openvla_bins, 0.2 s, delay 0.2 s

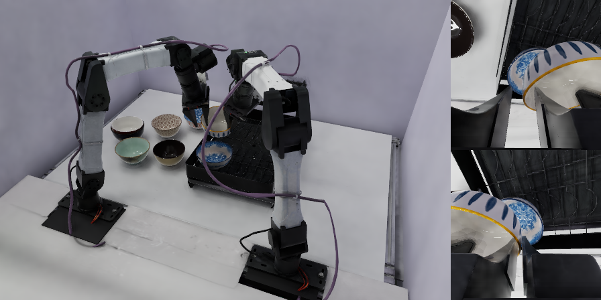R 22 -72 1120, -6 54 84, 77 55 -31, 6. L -77 -92 1146, 22 63 75, 98 -14 -17, 31. Camera 820, 0 -80 -60

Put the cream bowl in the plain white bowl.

128 128 128 128 128 128 0 128 128 129 128 128 128 90
